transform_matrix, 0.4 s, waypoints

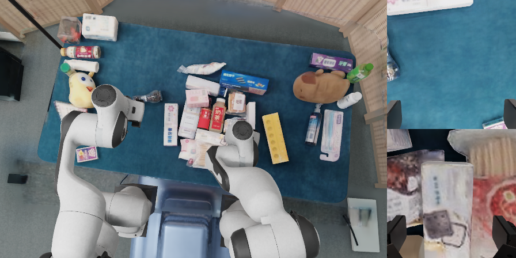R 316 -157 92, 0 0 -100, -99 11 0, 75. L 325 260 296, -3 0 -100, -100 1 3, 85. Camera 141 -17 1507, 15 2 -99, 12 -99 0
right matrix: -0.107 -0.994 -0.005 0.316 -0.994 0.107 0.000 -0.157 0.000 0.005 -1.000 0.092; gripper: 0.075
left matrix: -0.008 -1.000 -0.027 0.325 -1.000 0.008 0.003 0.260 -0.003 0.027 -1.000 0.296; gripper: 0.085

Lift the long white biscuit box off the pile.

right matrix: -0.107 -0.994 -0.001 0.318 -0.994 0.107 0.002 -0.157 -0.002 0.001 -1.000 0.047; gripper: 0.035
